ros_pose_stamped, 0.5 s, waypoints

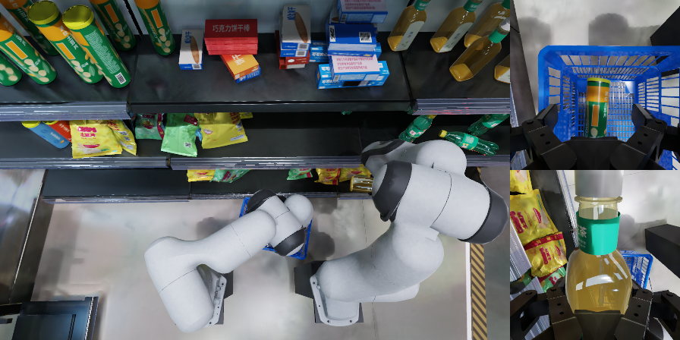R 356 -438 37, 3 14 -99, -97 23 0, 56. L 293 -157 -360, -6 -29 -96, -98 22 -1, 85. Camera 0 45 1150, 36 0 -93, -1 -100 0
right_pose: {position: {x: 0.3561, y: -0.4377, z: 0.0371}, orientation: {x: -0.620, y: 0.781, z: 0.045, w: 0.054}}
right_gripper: {position: 0.0559}
left_pose: {position: {x: 0.2927, y: -0.1569, z: -0.3604}, orientation: {x: 0.617, y: -0.773, z: 0.095, w: 0.114}}
left_gripper: {position: 0.0847}

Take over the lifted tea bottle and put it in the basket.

right_pose: {position: {x: 0.3516, y: -0.3585, z: 0.0123}, orientation: {x: -0.616, y: 0.779, z: 0.072, w: 0.088}}
right_gripper: {position: 0.0203}
left_pose: {position: {x: 0.2938, y: -0.1348, z: -0.1871}, orientation: {x: 0.614, y: -0.772, z: 0.104, w: 0.130}}
